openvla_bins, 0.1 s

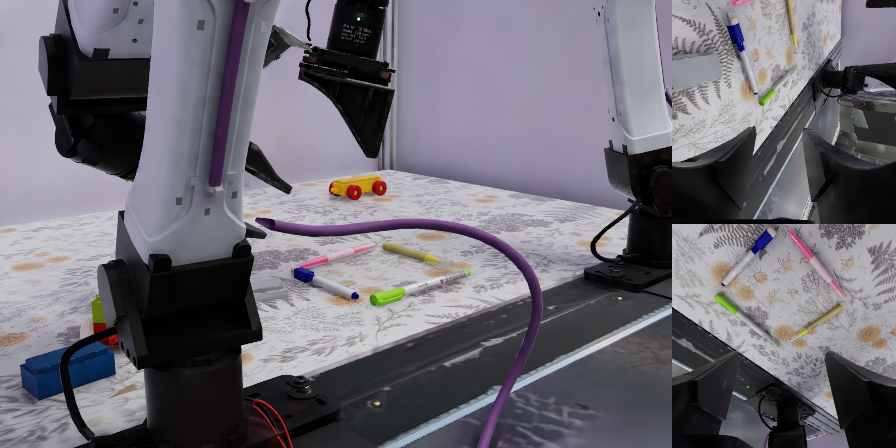R 33 -96 798, -21 94 26, 1 -26 97, 84. L -72 -18 682, 55 24 80, 47 -88 -6, 43. Camera 258, 0 -97 -24

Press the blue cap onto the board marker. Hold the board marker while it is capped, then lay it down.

128 128 128 128 128 127 255 128 128 128 128 128 128 133
